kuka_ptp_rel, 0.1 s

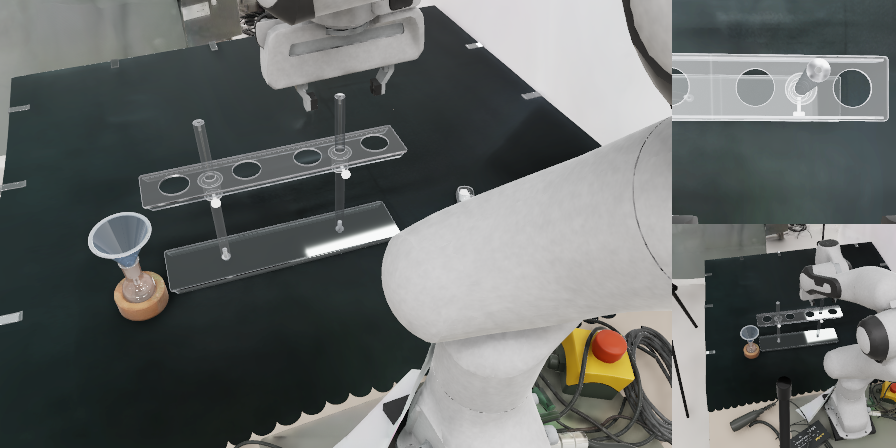R joints 2 -37 5 -157 1 120 52, 334 36 343, 0 -3 -100, -2 -100 3, 78. Camera -252 267 730, 67 -25 -70, -35 -94 0

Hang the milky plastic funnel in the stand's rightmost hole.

PTP_REL {A1 0.58, A2 2.43, A3 3.55, A4 2.15, A5 -0.09, A6 -0.41, A7 5.00}
GRIP(78.0)
